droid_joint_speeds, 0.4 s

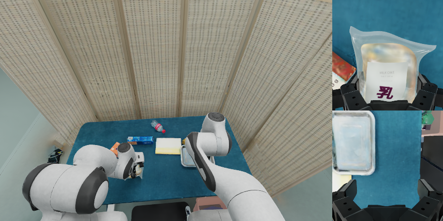R joints 0 -40 -1 -153 1 113 44, 334 -249 319, 0 2 -100, -100 0 0, 85. L joints 5 -3 -17 -166 -2 164 23, 345 181 79, 2 0 -100, -98 -20 -2, 68. Camera -79 -42 1120, 69 -1 -72, -2 -100 -1

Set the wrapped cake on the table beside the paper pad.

[0.00, 0.00, 0.00, 0.00, 0.00, 0.00, 0.00, 0.00, -0.09, 0.28, -0.08, 0.39, 0.25, -0.12, 0.75, 0.20]
